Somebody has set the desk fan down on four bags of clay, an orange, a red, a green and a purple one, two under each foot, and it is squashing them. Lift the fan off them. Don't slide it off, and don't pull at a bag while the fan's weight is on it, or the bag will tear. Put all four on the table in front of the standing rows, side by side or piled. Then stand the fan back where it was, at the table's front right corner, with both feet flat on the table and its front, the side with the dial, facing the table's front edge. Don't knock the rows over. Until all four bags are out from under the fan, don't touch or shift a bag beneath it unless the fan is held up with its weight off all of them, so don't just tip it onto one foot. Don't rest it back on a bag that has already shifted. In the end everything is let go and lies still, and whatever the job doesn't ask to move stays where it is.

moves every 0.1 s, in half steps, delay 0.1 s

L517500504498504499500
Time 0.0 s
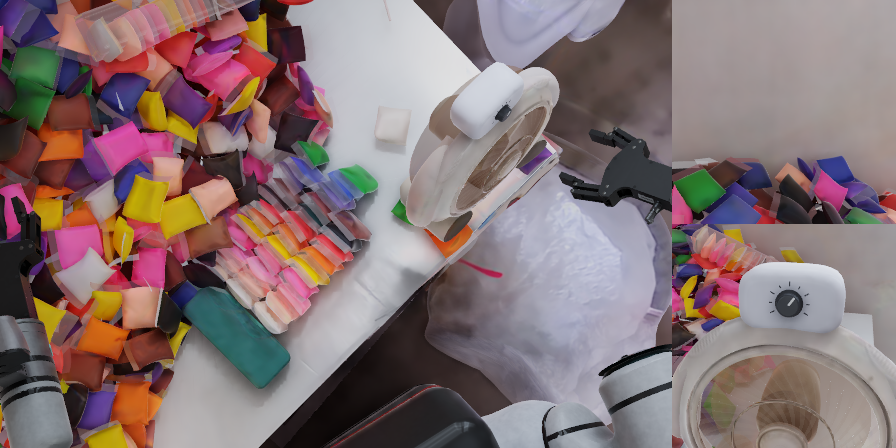C578 R576755325435558549559498581064e608737248 L403725299463525589592498539064e448744195

L533498507496510500500
L571492515491520499500e457482496
L597490520488528500500e444472502
L616488523486534503500
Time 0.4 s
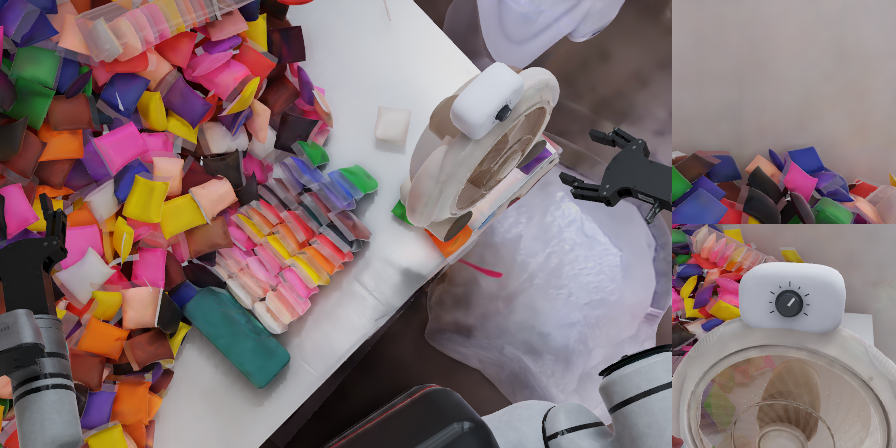C578 R576755325435558549559498581064e608737248 L416724302475531592596498527064e443741197

L624490526486536500500
L633488527486538500500
L631488525484538499500
L633488527484538499500e475448572
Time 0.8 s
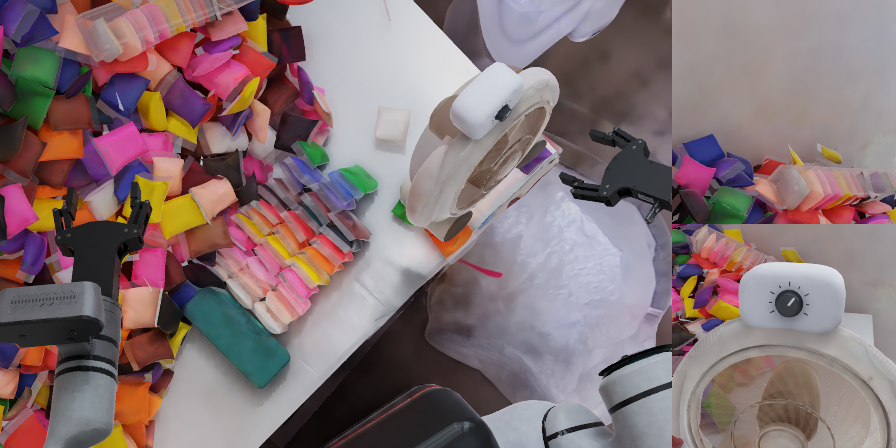C578 R576755325435558549559498581064e608737248 L442723307499541591600499502064e436734207

L630488527486538500500
L631488525486538500500
L634488525484538499500
L634488525484538499500
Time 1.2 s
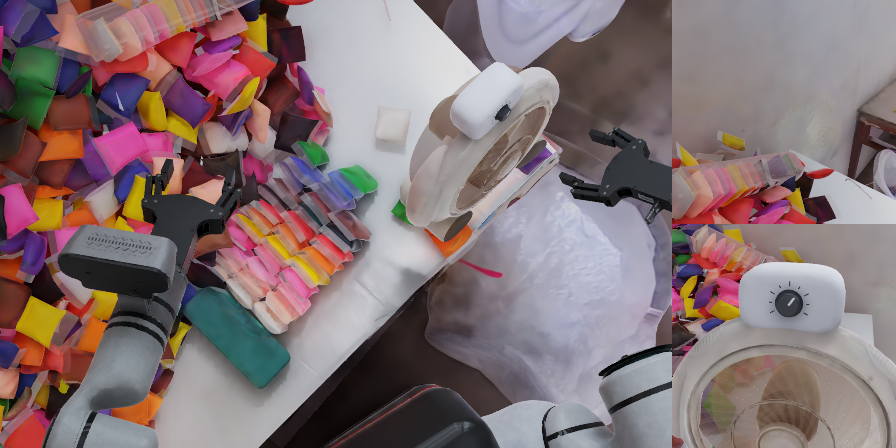C578 R576755325435558549559498581064e608737248 L465722311520550584598497479064e435725219

L634486525486538500500
L635488523486538500500
L638488523485538497500
L638486523485538497500
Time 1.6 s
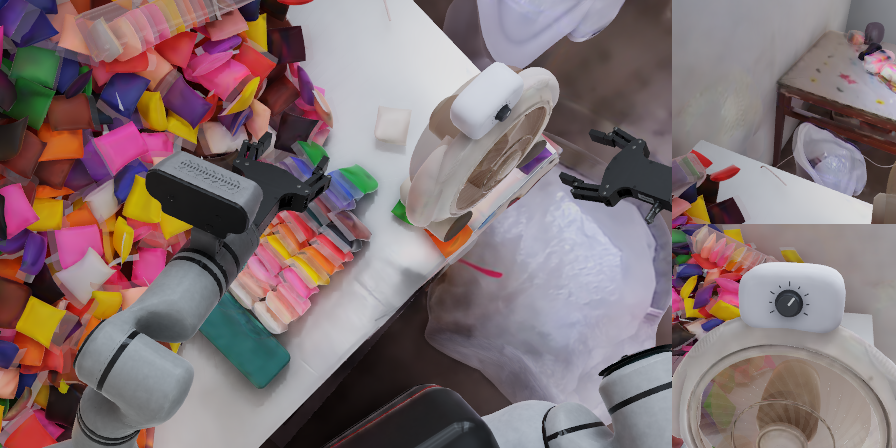C578 R576755325435558549559498581064e608737248 L495720317542560568588491453064e442712236

L638486523485538497500
L637492524487536499500
L635502528488534497500
L612522532492522497500
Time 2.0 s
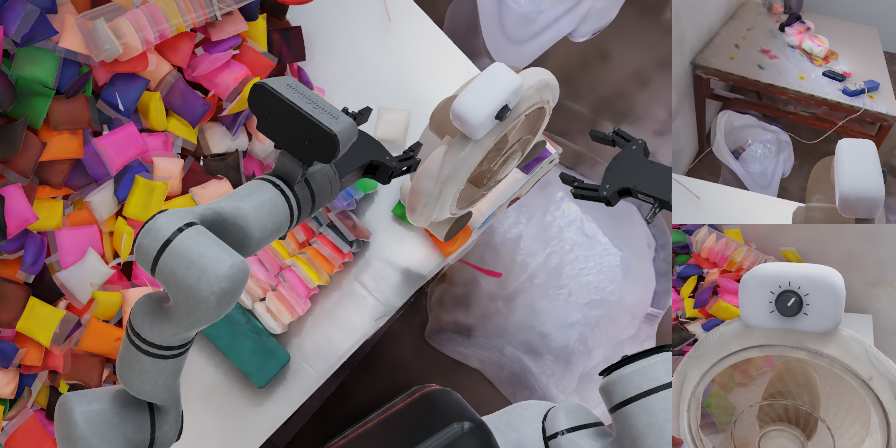C578 R576755325435558549559498581064e608737248 L521720323558566548573485433064e454701246

L590536534497510498500
L563542529
L547540523
L525522514
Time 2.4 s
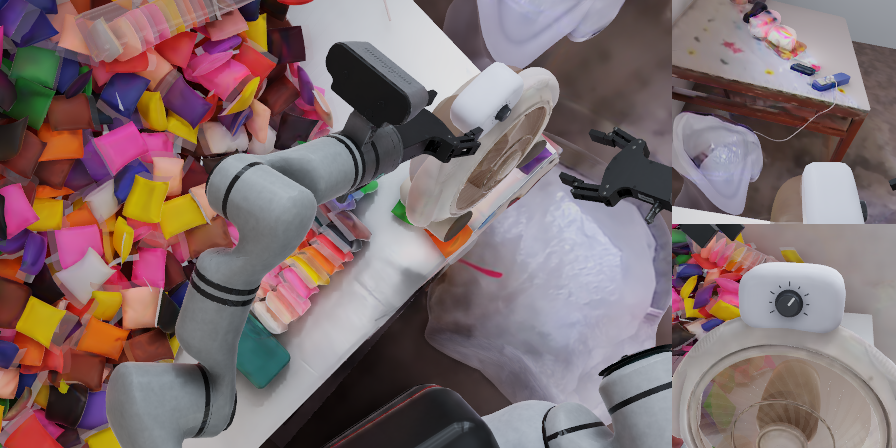C578 R576755325435558549559498581064e608737248 L534727329561566545570483431064e464697249

L511508502e503490502
Le496490502
hold
L498496503
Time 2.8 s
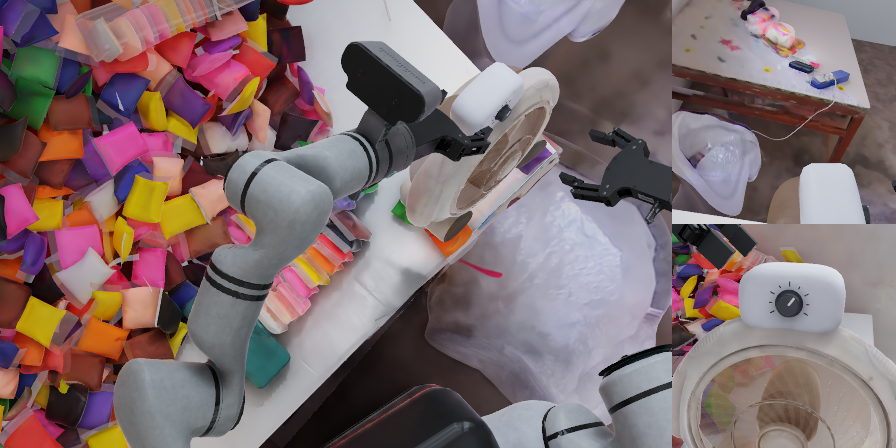C578 R576755325435558549559498581064e608737248 L536729329561566544570483430064e466696249

hold
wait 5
L509512508
L519524519
L526528519
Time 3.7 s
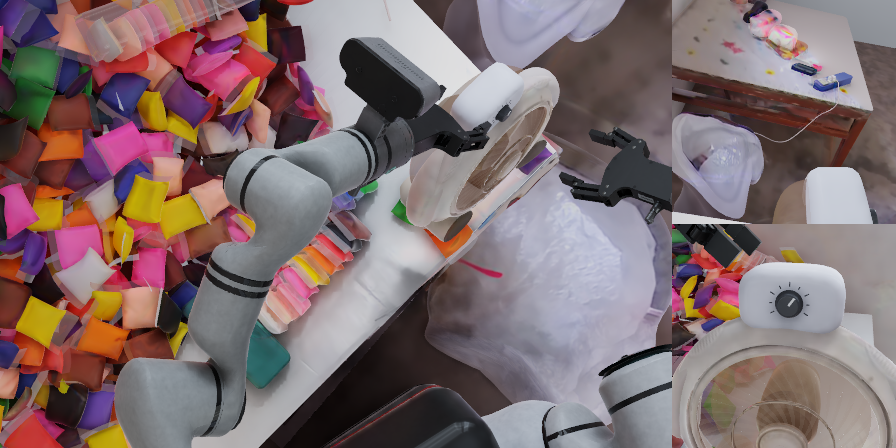C578 R576755325435558549559498581064e608737248 L536730331560566545570483431064e467696249

L528524516
L527522513
L527522510
L518512505498502499460
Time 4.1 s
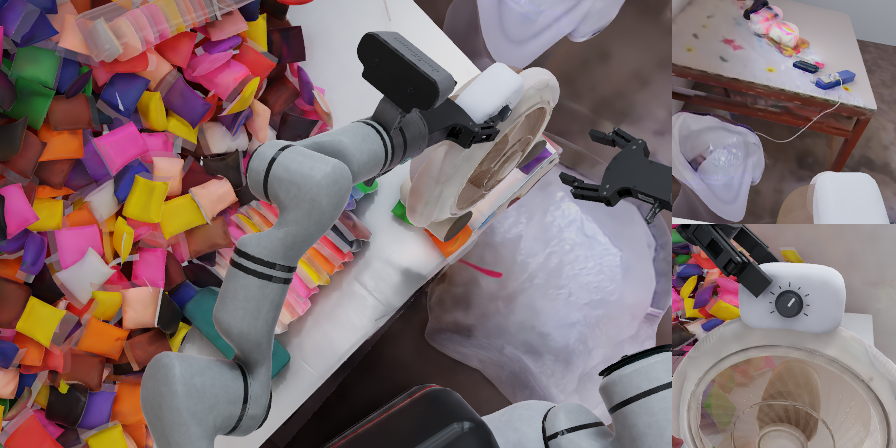C578 R576755325435558549559498581064e608737248 L540735335560566545570483431064e473694250

L510504499498502499460e509486501
L504500500500500500460
L502498501500500500460
L502498501500500500460
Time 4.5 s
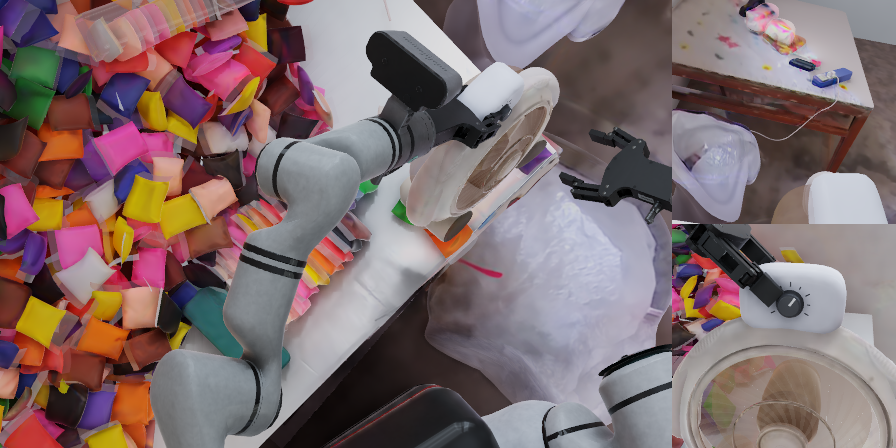C578 R576755325435558549559498581064e608737248 L542736335561566544569483430045e475692250

L502498501500500500460
hold
L500478500
L500456500
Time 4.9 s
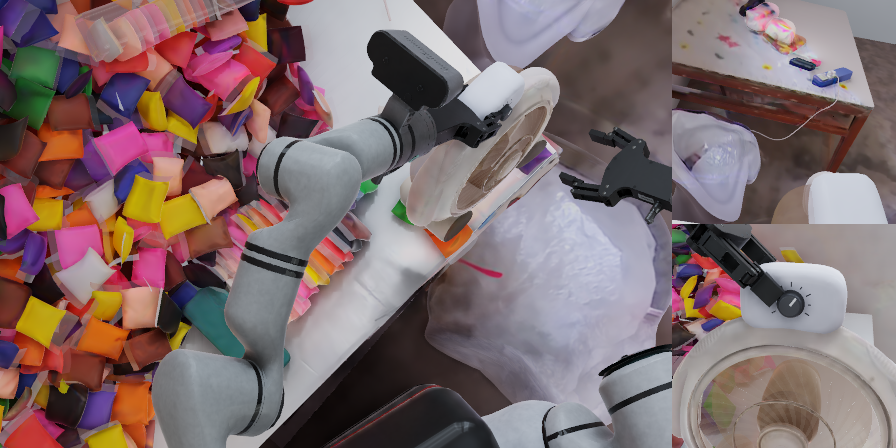C578 R576755325435558549559498581064e608737248 L542736335560567544569483430045e476690250

L501420503
L507386507503498495490
L493360510506494494490
L475354510506490494490
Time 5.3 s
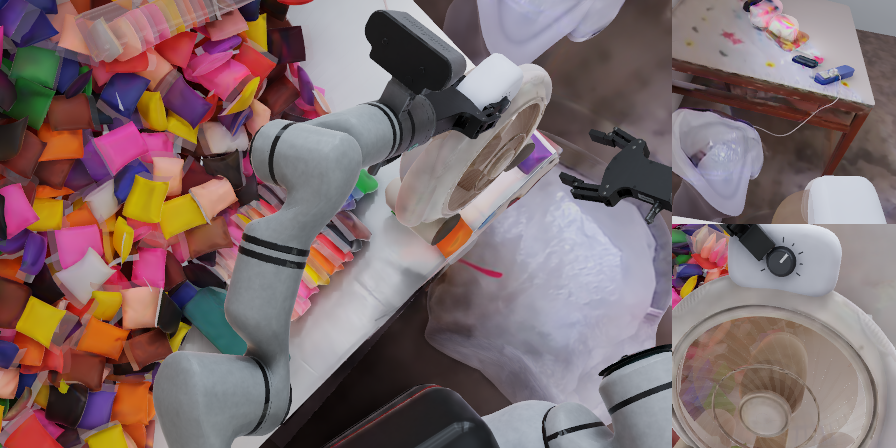C578 R576755325435558549559498581064e608737248 L539721335558569544571483432045e475681250

L427386513505480496490
L395418515505470496490
L368458517504466498490
L355476521503464499490
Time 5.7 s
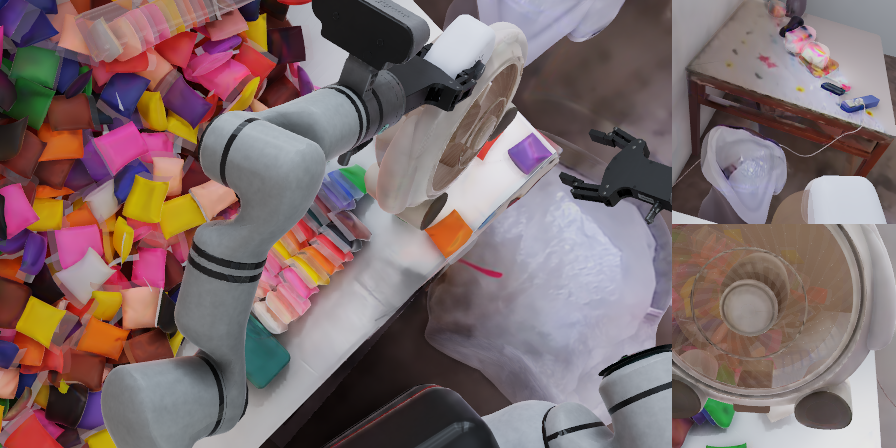C578 R576755325435558549559498581064e608736248 L521706336550568554582483446045e465676249

R499526497488504485500 L361472520504466498490
R500552493474506471500 L367466518507466497490
R498568492465506458500 L365468517506464499490
R499576490462508452500 L365470517504464498490
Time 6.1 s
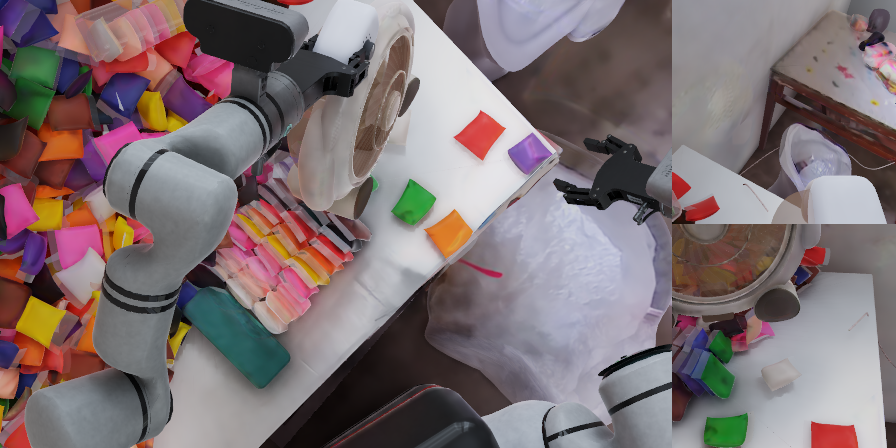C578 R576765323448576540563502578064e609735253 L493703339534568565593483468045e451679246

R498578492461506451500 L380472515504468498490
R500578493461508451500 L395470515506472499490
R500574496462508452500e489472598 L433474511506482499490
R499572494462506452500e475470601 L461476508506490499490
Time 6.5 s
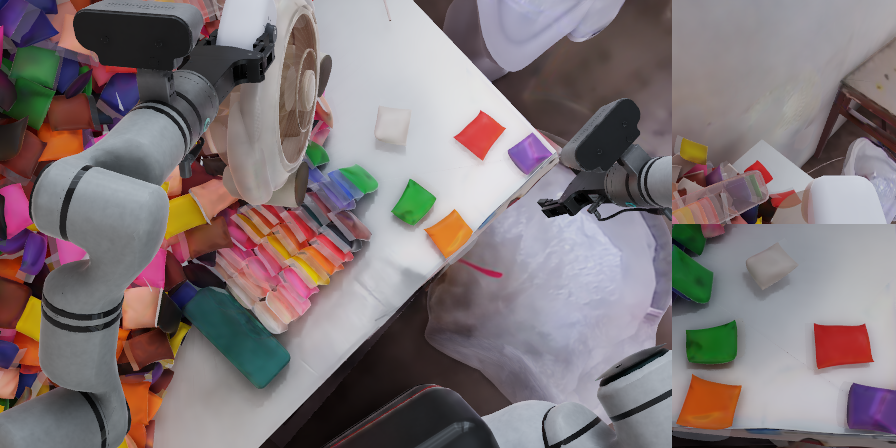C578 R575783320480597515569503572064e607732268 L471701340520568570598484487045e444678243

R504552500472504463500 L488480507505496496490
R498532503482502476500 L500482507
R501516503492502487500 L505482508
R498504503e501492510 L506482506
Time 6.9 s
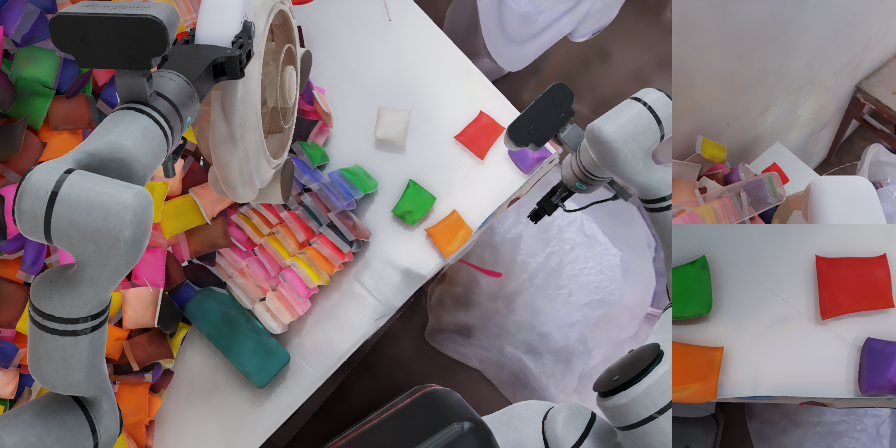C578 R576790320499600500571500570064e603729280 L469701340519568570598484489045e443678243

Re508492503 L506482506
L506482506
L505484508
L504488505
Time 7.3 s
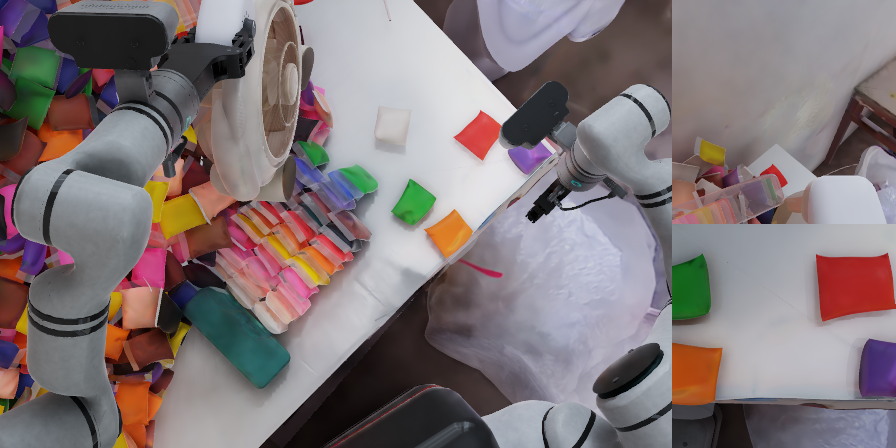C578 R575791320500600500571500571064e603728281 L469700341520567572598483489045e442678243

L502494501
hold
hold
hold
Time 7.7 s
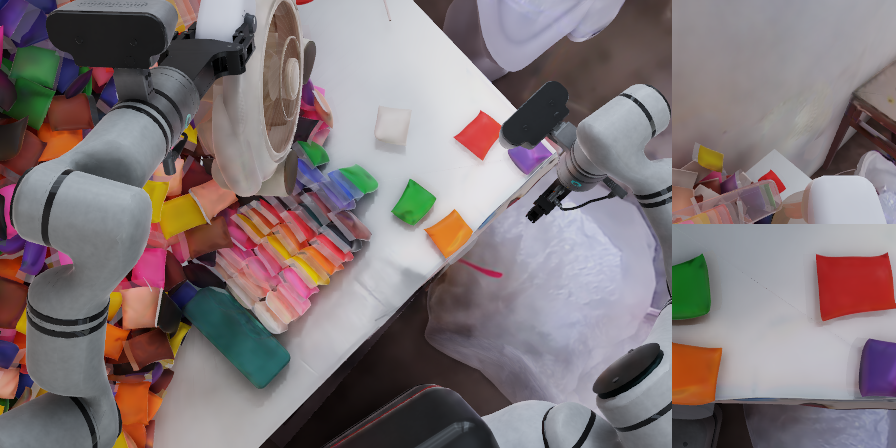C578 R575791320500600500571500571064e602729281 L470699341520566572598483488045e442678243

hold
R491500506500528500500
R482500512500556500500
R473500516502562501500
R473500516502562501500e477502516
R474500514499562502500e482498517
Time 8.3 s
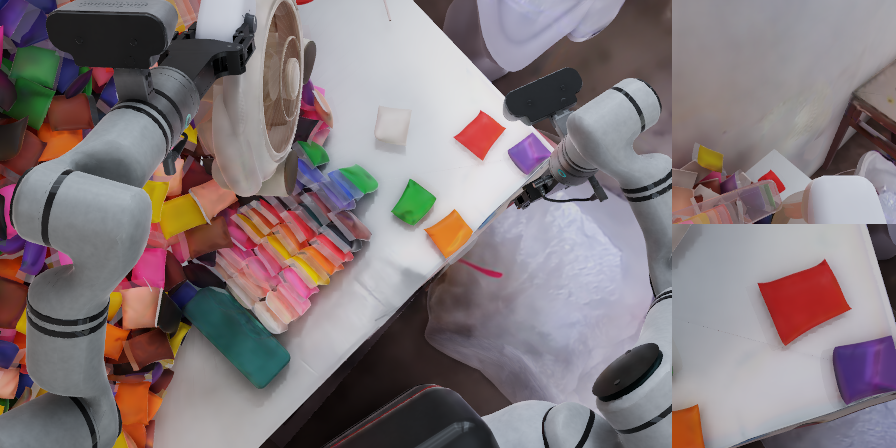C578 R572791322501600500595500532064e597730283 L470699341520566572598483488045e442678243

R476498518500560500500
R475498520502562501500
R473500516500562500500
R474500514500564500500e475500517
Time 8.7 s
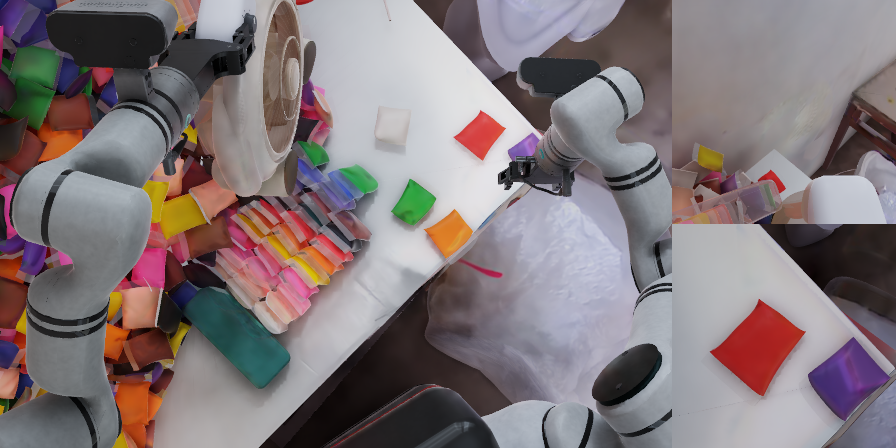C578 R568791326501600500599499485064e592731286 L470699341520566572598483488045e442678243

R471498515500564500500e477496516
R475498517502562501500
R474498519502562501500
R474500514499560502500
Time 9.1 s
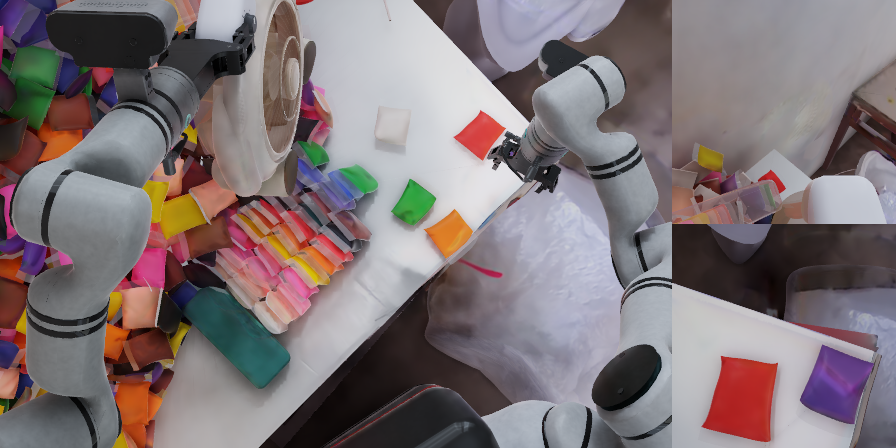C578 R564791329500600500580500440064e587731289 L470699341520566572598483488045e442678243

R474500514500558500500
R483500508500532500500
R490500501500506500500e501494506
Re508494503
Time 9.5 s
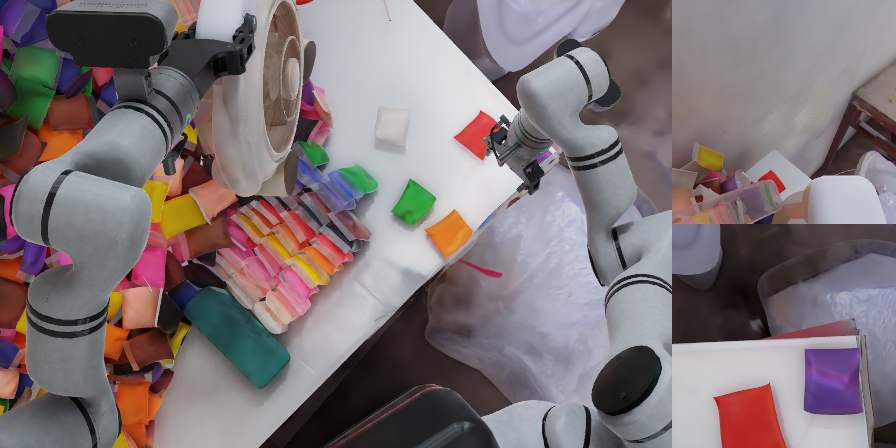C578 R560791331500600500563500422064e582732290 L470699341520566572598483488045e442678243

hold
hold
hold
hold
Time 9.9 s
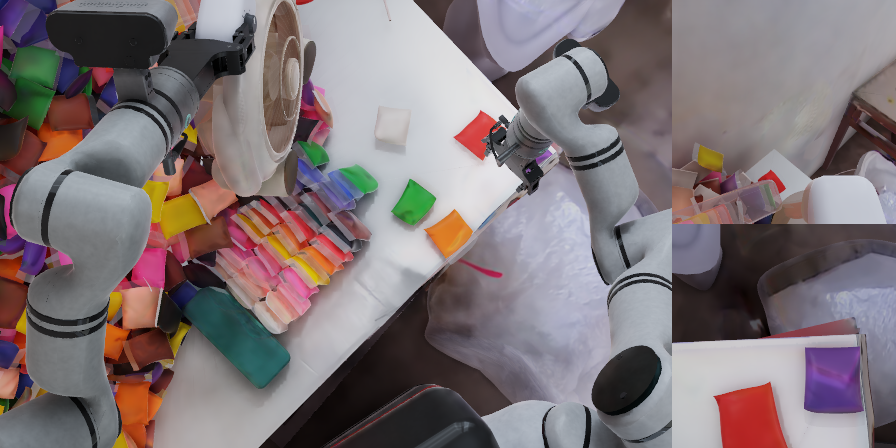C578 R560791331500600500563500422064e583731290 L470699341520566572598483488045e442678243

hold
R521508519
R543518537
R558528547500504500500
R559536548
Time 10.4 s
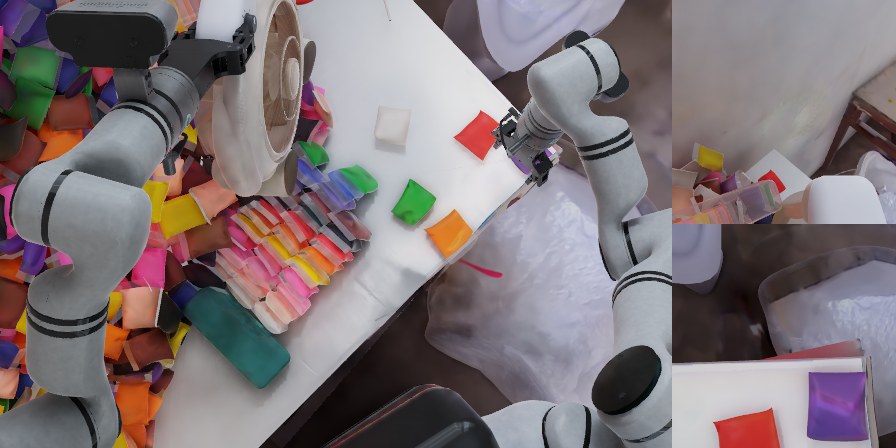C578 R565794335500600500563500423064e585730291 L470699341520566572598483488045e442678243

R539540532
R516538515
R502538504
R501540498
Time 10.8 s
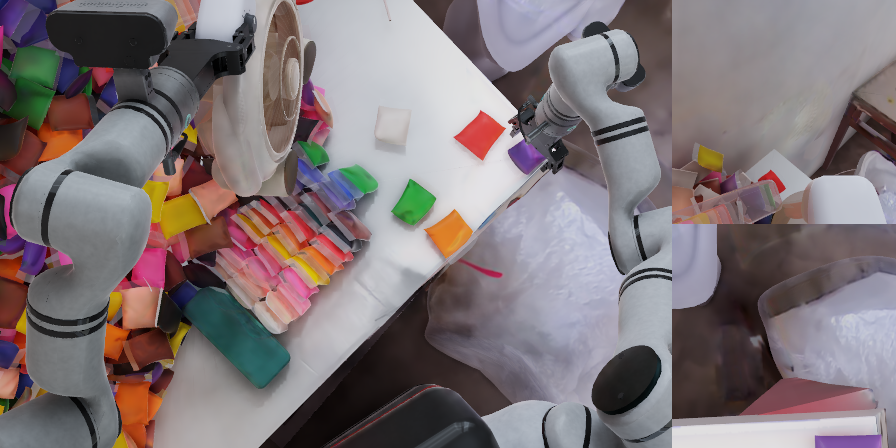C578 R572801341500600500562500422064e587728292 L470699341520566572598483488045e442678243

R501526498500502500472
R501510498500502500472
R501502498500500500482
R501502498500500500491
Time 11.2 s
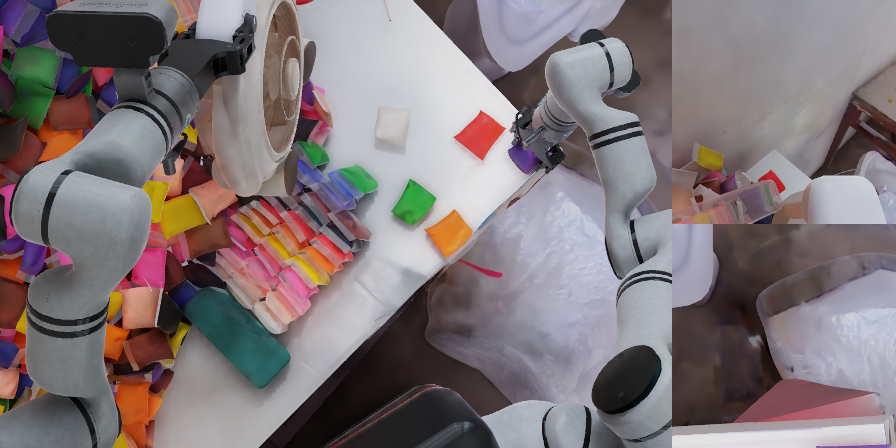C578 R572805341500600500562500421046e586729291 L470699341520566572598483488045e442678243

R500502500500500500491
R500502500500500500491
R498470499
R498438499
R470434476500476500490
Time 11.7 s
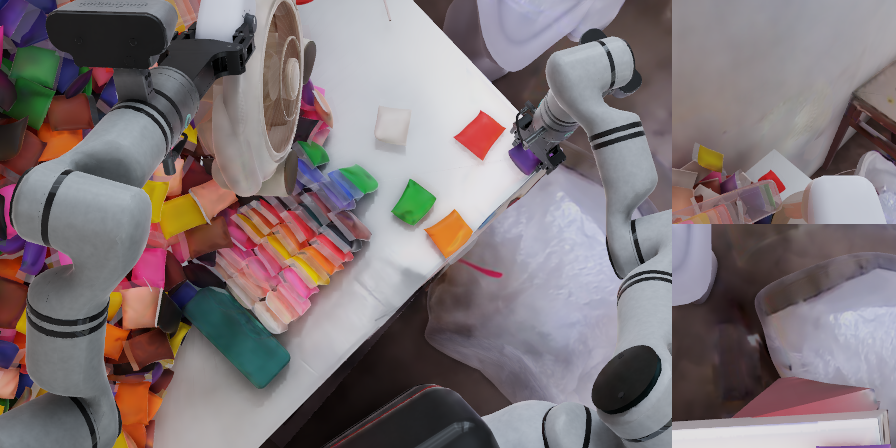C578 R572800340500600500562500421046e586729291 L470699341520566572598483488045e442678243

R439446451500450500490
R416476427499436502490
R415496421500436500490
R413504417497434501490
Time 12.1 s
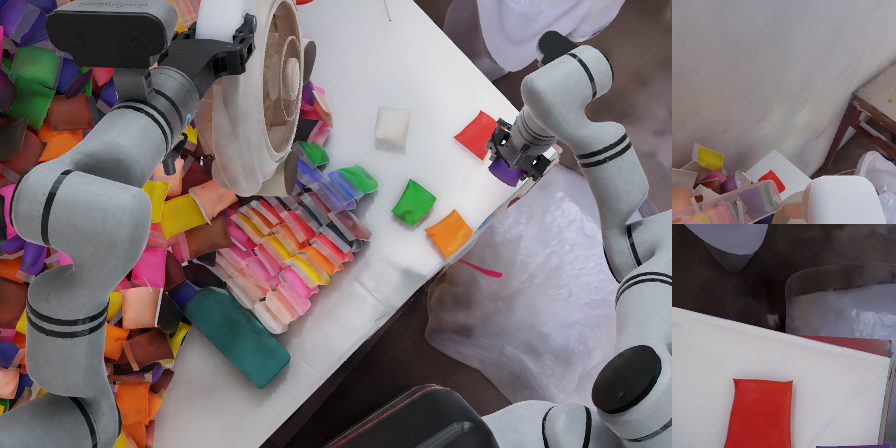C578 R560793331500600501585500447046e585730290 L470699341520566572598483488045e442678243

R412504419497432501490
R412502422500432500490
R408500421499432502490e473502504
R410500422499434502490e470494514
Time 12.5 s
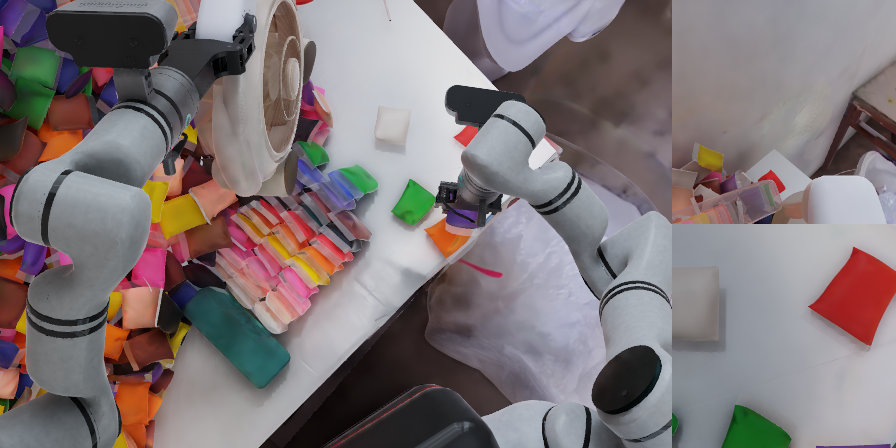C578 R540794312500600499600500499046e578734287 L470699341520566572598483488045e442678243

R412498426502434501490
R410498425502432501490
R408500421499430502490
R412504426499436502490e437484516
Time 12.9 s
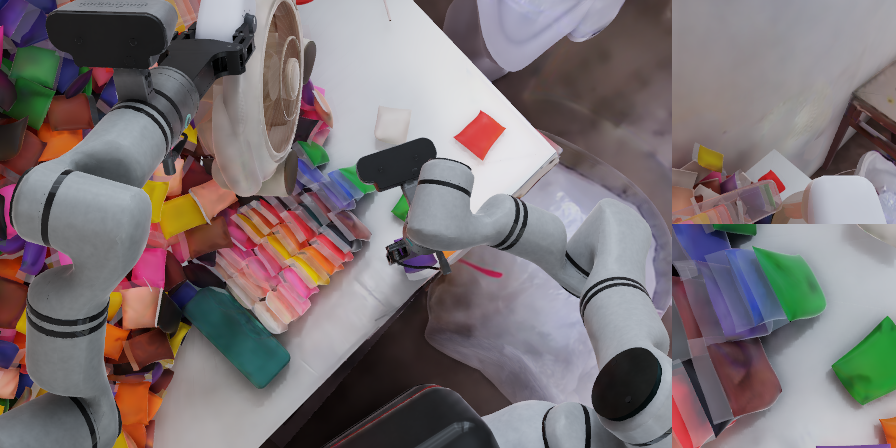C578 R525794299500600500591499540046e571734289 L470699341520566572598483488045e442678243

R417510430499440502490e437480516
R448526459500462500490
R473542480500482500490
R493546496
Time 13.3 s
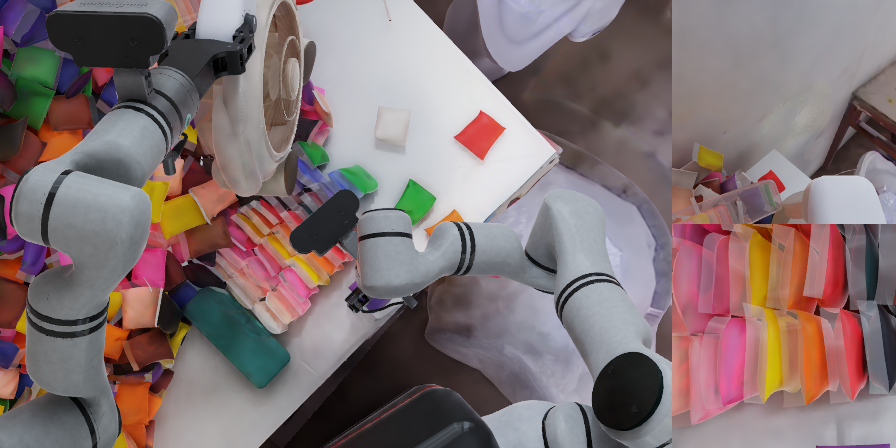C578 R511800288500600500572500570046e561733290 L470699341520566572598483488045e442678243

R498544496
R502526501500500500514
R502510501500500500514e505494508
R500502500500500500511e502492511
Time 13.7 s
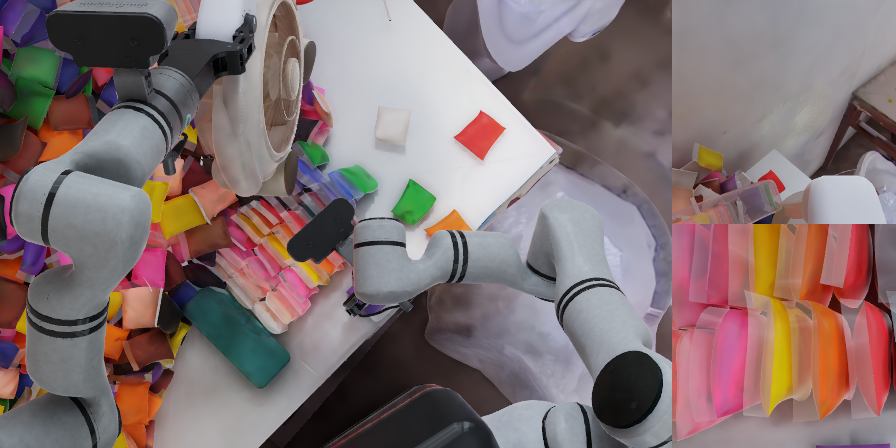C578 R511805287500600499571500570057e562734289 L470699341520566572598483488045e442678243

hold
hold
hold
R500468500
R500436500
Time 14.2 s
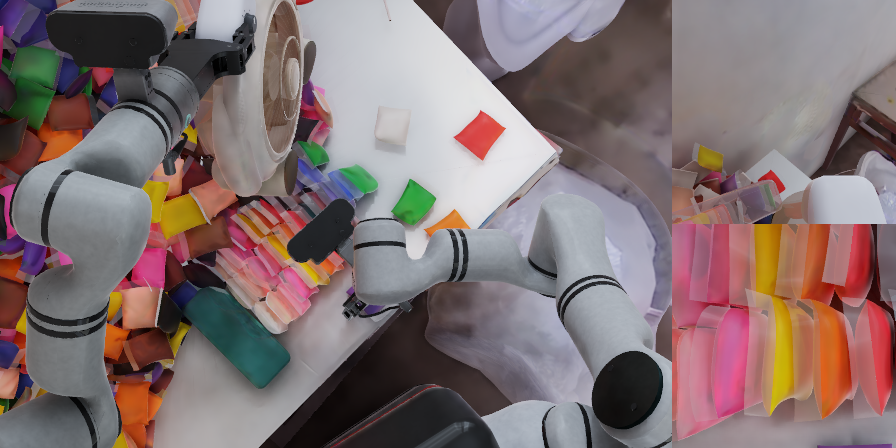C578 R512803287501600499572500570059e562732290 L470699341520566572598483488045e442678243

R514420519502520501500
R534420536500542500500
R551450550501556498500
R554480552501562498500e551482521
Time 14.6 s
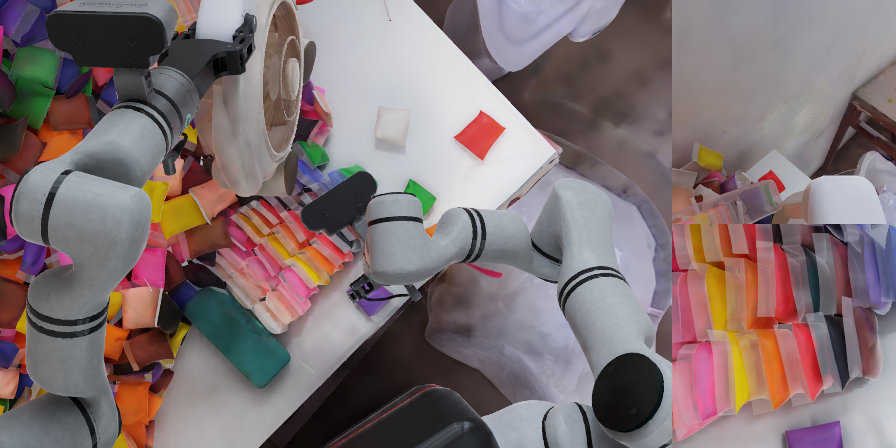C578 R515790292499600500584501553059e563729293 L470699341520566572598483488045e442678243

R560500558499566497500e562482519
R559500567501566498500
R560504577500568500505
R559506581500568500505
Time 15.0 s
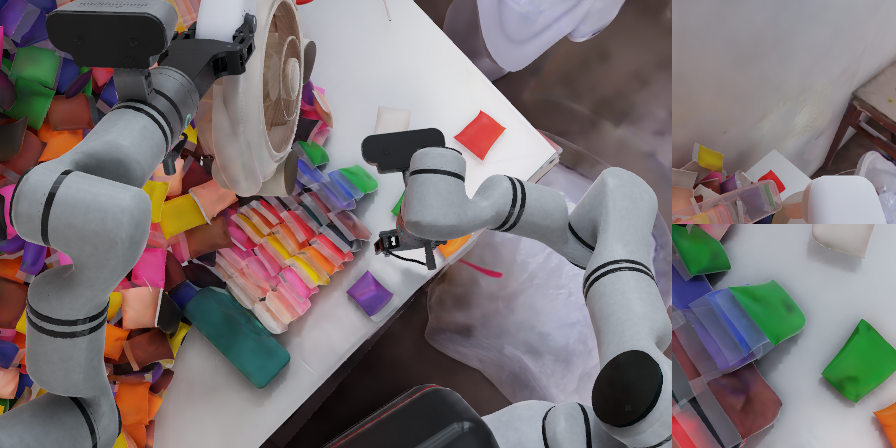C578 R527789306500600499600500503061e574726296 L470699341520566572598483488045e442678243

R561508594501568498500
R558508602501568498500e532472516
R556506605500566500500e523470520
R554504604500564500500
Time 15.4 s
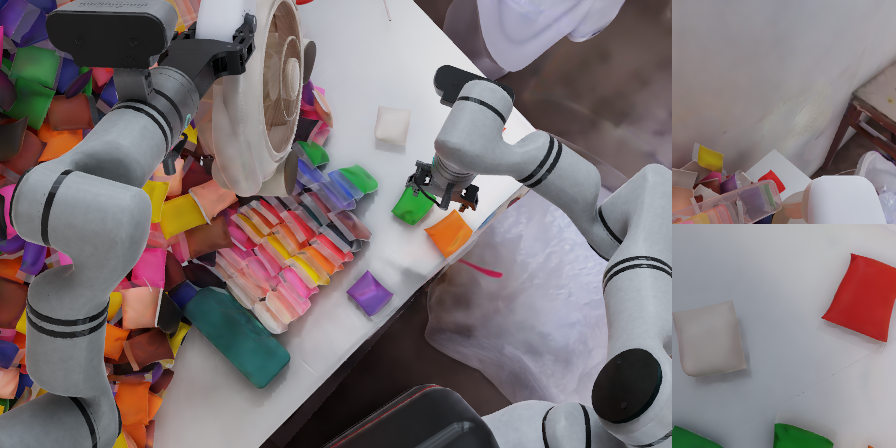C578 R539791325500600499590500456064e579723298 L470699341520566572598483488045e442678243

R537504579503548499500
R525502554503532499500
R507500526502514501500
R502498511
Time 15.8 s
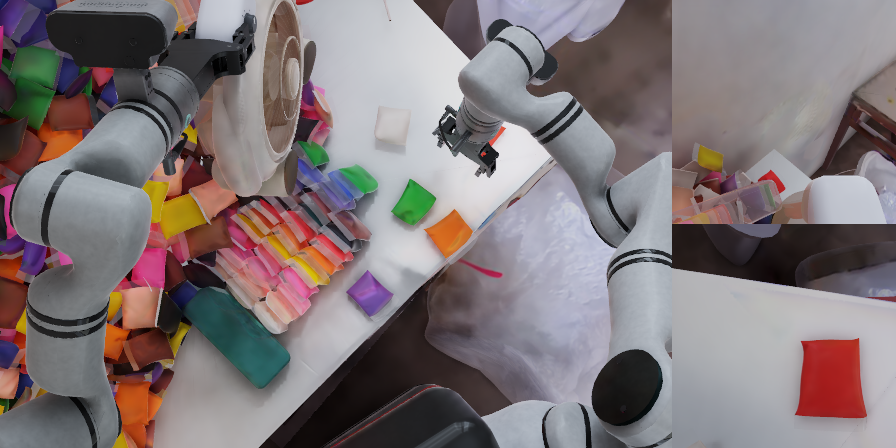C578 R545791336500600500576500435064e580720300 L470699341520566572598483488045e442678243

R498498503
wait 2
R515508521
R532518542
R545528553
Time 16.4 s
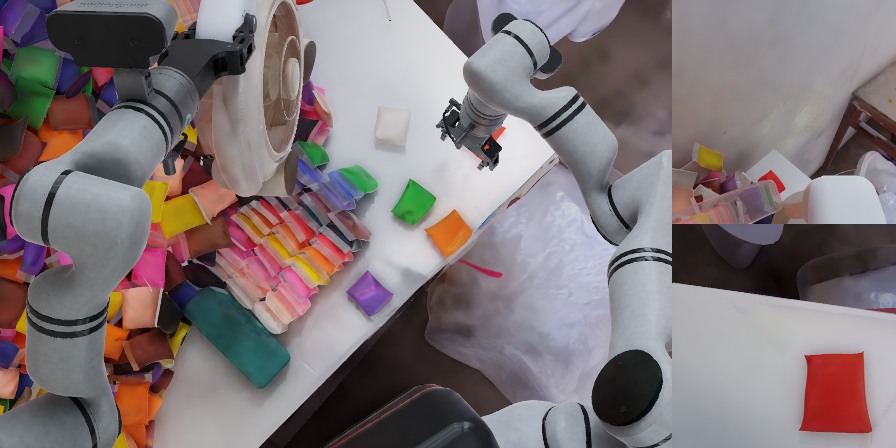C578 R548793341500600500576500435064e580719301 L470699341520566572598483488045e442678243

R543534554
R526538533
R509538515
R499538502
